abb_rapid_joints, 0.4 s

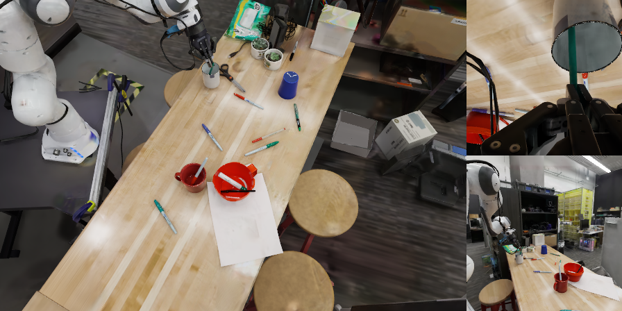R joints 9 14 26 -121 -51 123 119, 533 221 142, 32 -45 -83, 79 61 -3, 6. Camera 548 -640 1023, 4 45 -89, 100 -8 1
MoveAbsJ [9.0,14.2,25.9,-120.8,-51.1,122.7,118.5], vmax, fine, tool0;
g_MoveTo 6.5;

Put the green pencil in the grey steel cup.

MoveAbsJ [9.5,15.7,25.5,-120.8,-54.1,124.5,120.5], vmax, fine, tool0;
g_MoveTo 0.0;
